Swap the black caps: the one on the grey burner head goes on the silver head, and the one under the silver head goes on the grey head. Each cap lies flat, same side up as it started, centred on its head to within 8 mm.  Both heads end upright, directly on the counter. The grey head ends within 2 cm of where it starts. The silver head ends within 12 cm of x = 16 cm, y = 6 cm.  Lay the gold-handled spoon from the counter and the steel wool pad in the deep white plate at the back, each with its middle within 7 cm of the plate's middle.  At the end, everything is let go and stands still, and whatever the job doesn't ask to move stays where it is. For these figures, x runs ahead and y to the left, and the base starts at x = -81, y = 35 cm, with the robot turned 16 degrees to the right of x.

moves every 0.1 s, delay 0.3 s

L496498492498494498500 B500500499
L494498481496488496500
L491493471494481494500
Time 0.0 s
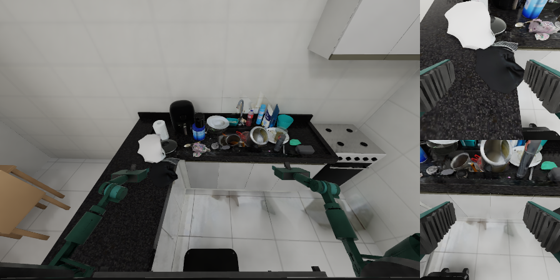C545 R615693377499566575600501500080e619645250 L388694376502567574600499498080e385644249 E500545

L488490464492475491500
L486490460491472490500
L485490458491471490500
L486489458491471490500e518499502
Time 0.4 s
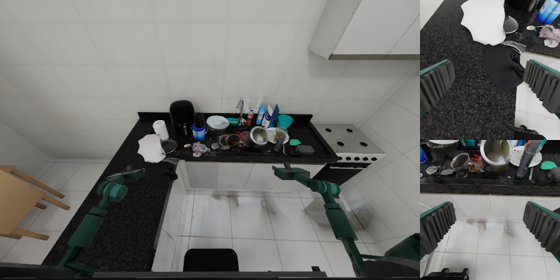C545 R615693377499566575600501500080e619644250 L382690366488573567596491526080e394645247 E500545

L486488457491470490500e509499507
L485488457490470491500
L485488458491471491500
L485487459491471490500e501499521
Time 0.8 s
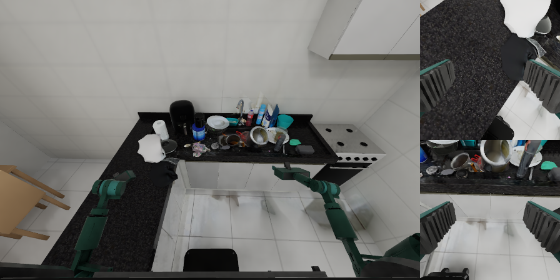C545 R615693377499566575600501500080e619644250 L374684348473584547572485568080e405644248 E500545

L484487459491470490500e492500524
L484488461491472491500
L486488464492474492500
L490490470494478493500
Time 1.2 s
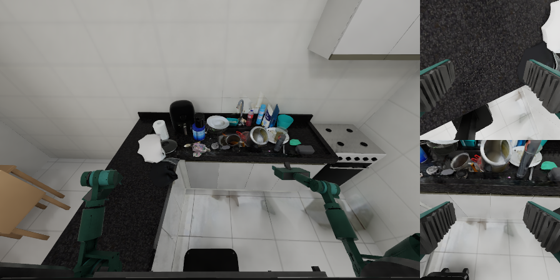C545 R615693377499566575600501500080e619644250 L367679330471593521531488594080e408643257 E500545

L492493475495482494500
L494495482496487496500e487500509
L496496487497491497500e486501505
L497499492498496498500
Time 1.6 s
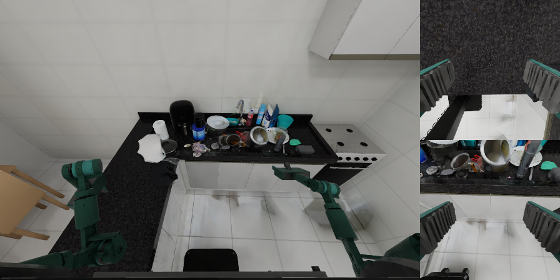C545 R615693377499566575600501500080e619644250 L362674316477597503497497600080e406642266 E500545

L499501495499498499500
L500501498
hold
L501501498
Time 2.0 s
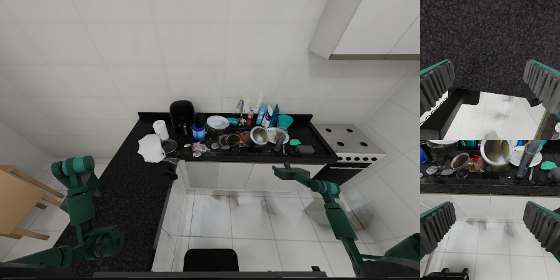C545 R615693377499566575600501500080e619644250 L360673313480598498488499599080e403642269 E500545

L501501498
L501502499
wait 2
B505499496
B510498493
B514497490
B518496489
B519496489
B519496489
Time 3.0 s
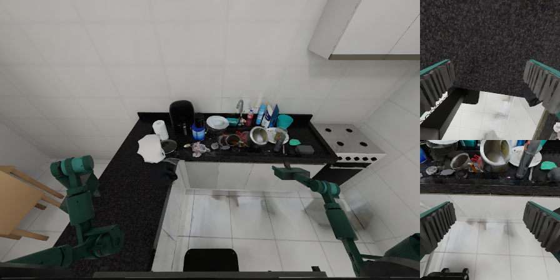C545 R616693378499566575600501500080e619644250 L361673315480598498487499599080e403642271 E500545

B519496489
B519496489
B519496488
B519496488
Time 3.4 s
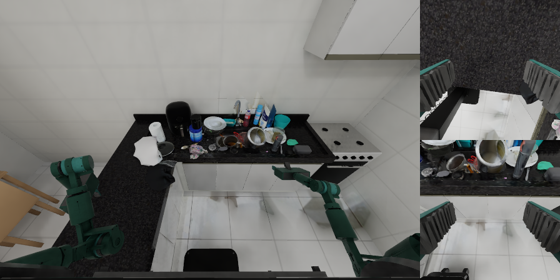C545 R617691377498566575600501501080e622642250 L362670311480598498486499599080e405640268 E500545

B519495488
B519495488
B519495489
B519496489
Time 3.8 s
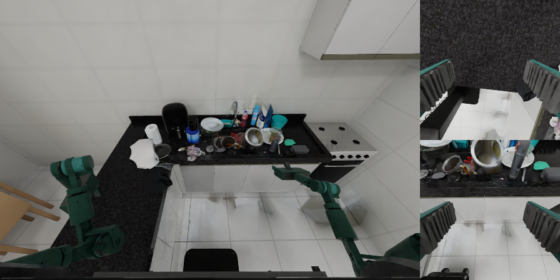C545 R610693376499566575600501501080e614644248 L355672310480598498486499599080e398642267 E500545

B518496489
B518496488
B518496488
B519496488
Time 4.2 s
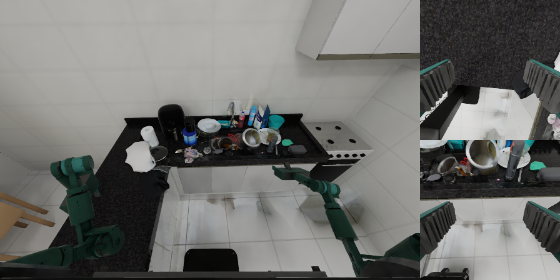C545 R613695377499566575600501500080e617647250 L358675313480598498487499599080e400644269 E500545

B519496488
B519496489
B519495489
B519495489
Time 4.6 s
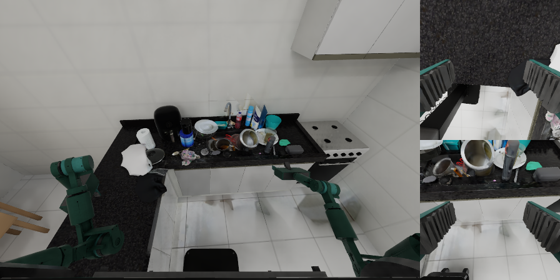C545 R612694385497566575600501503080e618645258 L358673315480598498485499599080e401643273 E500545

B519495489
B519496488
B519496488
B519496488
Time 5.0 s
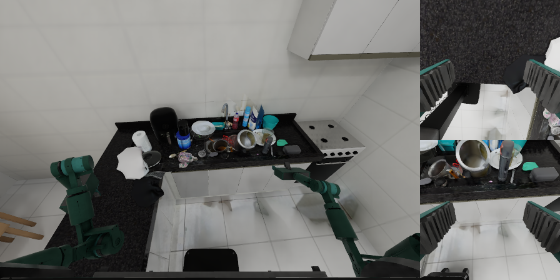C545 R614693378500566575600501500080e617644250 L358672315480598498488499599080e400642271 E500545

B519496488
B519496489
B519496489
B519496489
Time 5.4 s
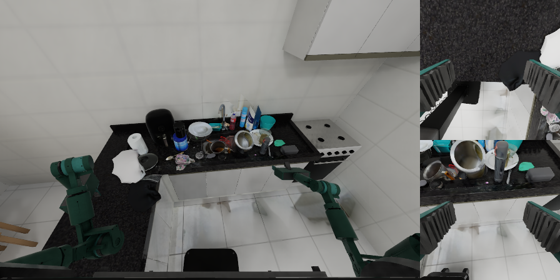C545 R613695382499566575600501500080e616646255 L357674319480598498487499599080e400644275 E500545

B519496489
B519496488
B519496488
B519495488
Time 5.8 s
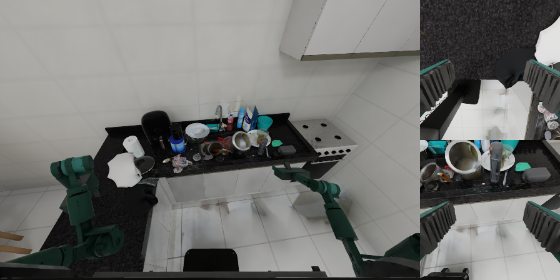C545 R613692377499566575600501500080e617644250 L358672313480598498487499599080e401641270 E500545

B519495489
B519495489
B519496489
B519496488
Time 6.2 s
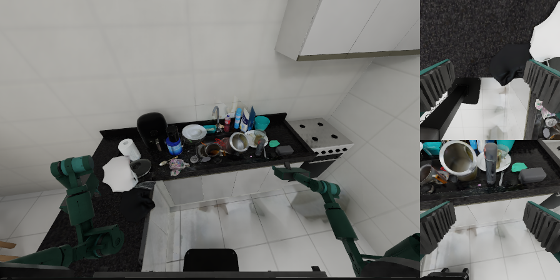C545 R613692378498566575600501501080e618643251 L358672313480598498486499599080e401641269 E500545

B518496488
B519496488
B519496488
B519496489
